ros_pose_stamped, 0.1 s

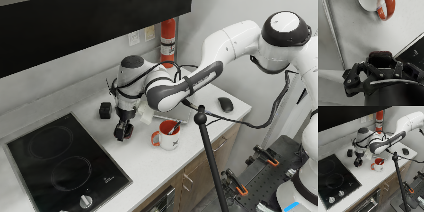R 597 312 53, 14 13 -98, -64 77 1, 75. Camera 46 581 741, 57 -47 -67, -64 -77 0
pose: {position: {x: 0.5966, y: 0.3121, z: 0.0530}, orientation: {x: -0.339, y: 0.936, z: 0.039, w: 0.088}}
gripper: {position: 0.0750}

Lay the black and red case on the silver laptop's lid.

pose: {position: {x: 0.6050, y: 0.2700, z: 0.0569}, orientation: {x: -0.322, y: 0.941, z: 0.034, w: 0.096}}
gripper: {position: 0.0354}
